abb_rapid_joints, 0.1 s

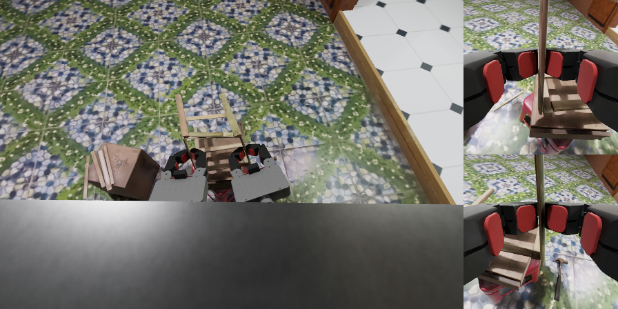R joints 90 -100 23 51 -82 -50 -85, 559 -57 163, 87 17 -46, 28 -95 17, 2. L joints -60 -98 144 -72 107 56 -115, 537 167 168, 90 -1 -44, 4 -100 9, 2. Torso joints 434. Base. Camera 137 -2 983, 43 0 -90, 1 -100 1
T_ROB_R: MoveAbsJ [90.3,-100.4,23.4,50.9,-82.0,-50.2,-84.6], vmax, fine, tool0;
T_ROB_R: g_MoveTo 1.9;
T_ROB_L: MoveAbsJ [-60.3,-97.8,143.5,-72.4,106.8,56.2,-114.6], vmax, fine, tool0;
T_ROB_L: g_MoveTo 2.3;
Set_torso [433.9];
Set_base [0.0,0.0,0.0];

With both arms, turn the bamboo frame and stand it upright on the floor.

T_ROB_R: MoveAbsJ [89.3,-99.2,23.0,56.9,-78.6,-51.3,-90.2], vmax, fine, tool0;
T_ROB_R: g_MoveTo 0.2;
T_ROB_L: MoveAbsJ [-58.5,-97.6,144.2,-77.6,105.3,55.8,-109.7], vmax, fine, tool0;
T_ROB_L: g_MoveTo 0.0;
Set_base [0.2,0.0,0.0];
